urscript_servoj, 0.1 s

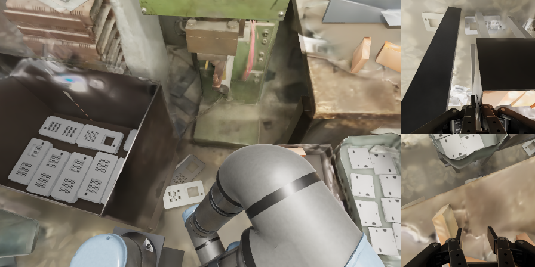R joints -96 -129 -69 -72 90 -173, 717 -516 116, 0 1 -100, 24 97 1, 45. L joints -144 -146 -144 57 73 -160, 94 -191 -98, 11 -64 -76, 99 17 0, 6. Camera 60 57 762, 45 14 -88, 18 -98 -7
servoj([-1.6827, -2.2521, -1.2090, -1.2558, 1.5748, -3.0180]) # right
rq_move(125) # right
servoj([-2.5164, -2.5424, -2.5113, 0.9941, 1.2775, -2.7923]) # left
rq_move(239) # left

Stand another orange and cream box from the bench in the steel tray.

servoj([-1.7433, -2.4663, -0.8510, -1.3951, 1.5668, -3.3191]) # right
rq_move(104) # right
rq_move(255) # left
